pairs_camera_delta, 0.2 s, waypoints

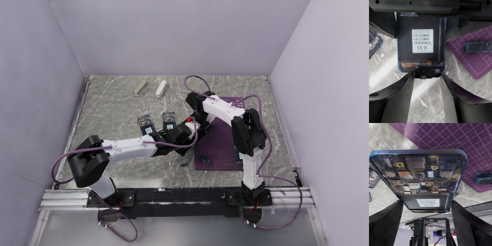R 34 66 999, -13 61 78, 73 59 -34, 72. L -3 102 952, 42 -4 91, 75 58 -32, 41. Camera 954, 3 -52 -85

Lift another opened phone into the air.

R: position x=+1 y=+2 z=+2 rotation rx=-0.1 ry=+0.7 rz=-0.5 grip=-41 | L: position x=+2 y=-3 z=-3 rotation rx=+0.2 ry=+0.2 rz=-0.1 grip=-5
